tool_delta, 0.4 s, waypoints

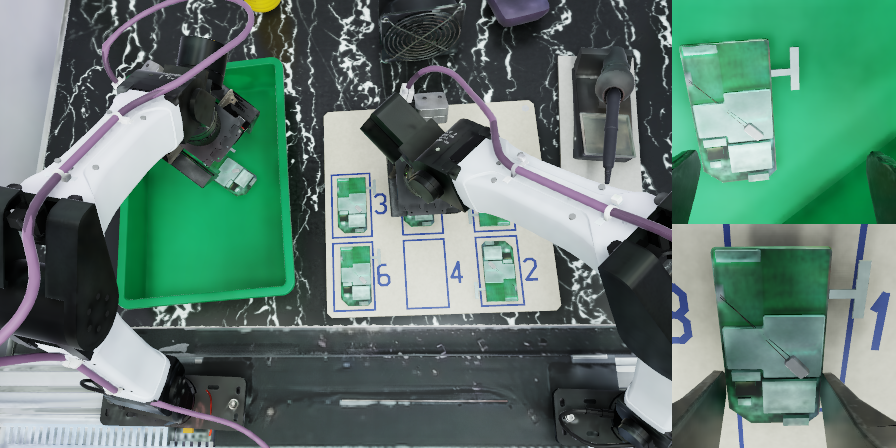R 51 809 281, -6 94 33, 100 5 5, 43. L -233 790 371, -21 93 31, 62 -12 78, 77. Camera 850, -8 95 30, 100 8 0

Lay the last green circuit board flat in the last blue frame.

R503503505496501502486 L494485512508500499501
